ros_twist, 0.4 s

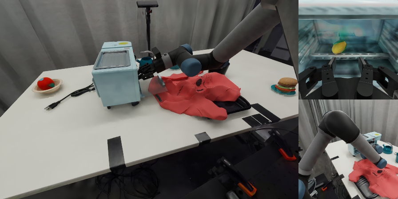R 713 226 102, 22 91 -36, 97 -23 0, 46. Camera 145 386 407, 72 -29 -63, -40 -92 -4

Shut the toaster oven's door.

twist: {linear: {x: -0.178, y: -0.212, z: -0.015}, angular: {x: -0.33, y: 0.07, z: 0.00}}
gripper: {position: 0.002}
